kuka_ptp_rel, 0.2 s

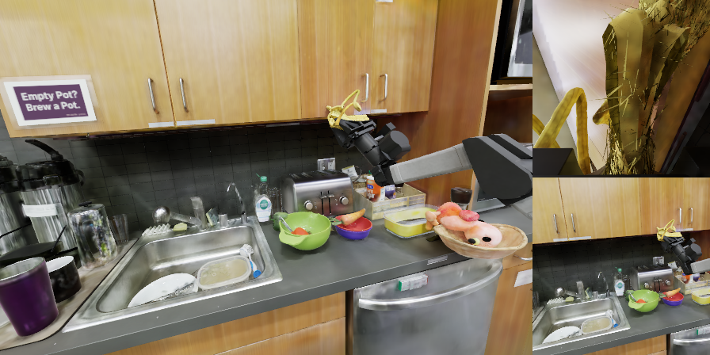R joints 6 138 115 73 -13 84, 600 149 435, 59 30 75, 79 -1 -61, 30. Camera -22 537 409, 96 -19 -21, -21 -97 -8

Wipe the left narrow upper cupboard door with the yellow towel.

PTP_REL {A1 0.62, A2 -3.77, A3 -9.77, A4 2.68, A5 0.95, A6 0.07}
GRIP(0.0)
